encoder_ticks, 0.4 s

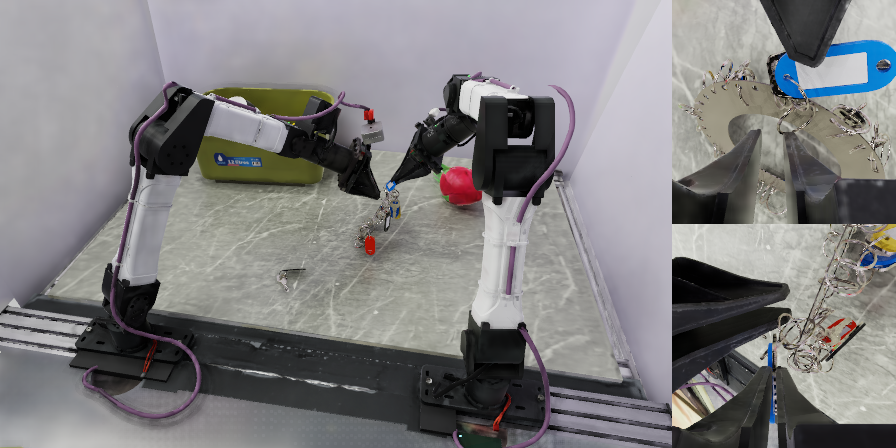R joints 9 114 100 -58 -39 20, 386 -127 171, 14 66 -74, -2 -74 -67, 4. L joints -35 118 85 -3 40 22, 385 -82 131, 15 -89 -43, -98 -18 3, 14. Camera -452 -143 705, 77 14 -62, 17 -98 0
2147,3343,3187,1388,1600,2278,4,1652,3394,3021,2019,2501,2304,14

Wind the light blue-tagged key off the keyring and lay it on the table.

2146,3343,3187,1388,1600,2278,0,1646,3388,3023,2029,2495,2294,13
